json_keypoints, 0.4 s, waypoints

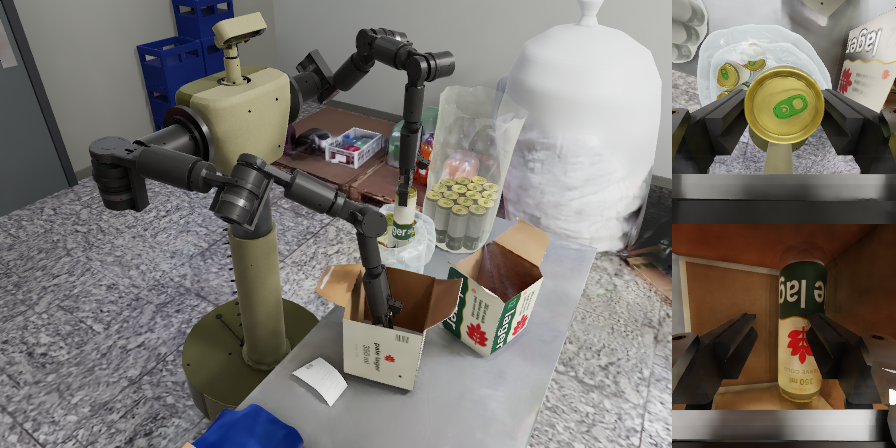R 600 -161 76, 35 -15 -93, 29 -92 26, 44. L 479 119 330, 0 1 -100, 31 -95 -1, 55. Camera 935 -886 982, -46 68 -56, 83 56 0
{"right": {"points": [557.8, -142.6, 187.3, 590.3, -131.2, 68.0, 608.8, -190.2, 84.6]}, "left": {"points": [478.6, 117.9, 449.7, 490.6, 83.2, 329.5, 467.3, 154.2, 329.9]}}

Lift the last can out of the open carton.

{"right": {"points": [559.2, -145.6, 185.0, 591.5, -133.2, 65.4, 610.3, -194.4, 82.4]}, "left": {"points": [478.7, 117.6, 449.9, 488.6, 89.7, 329.7, 469.6, 147.5, 330.1]}}
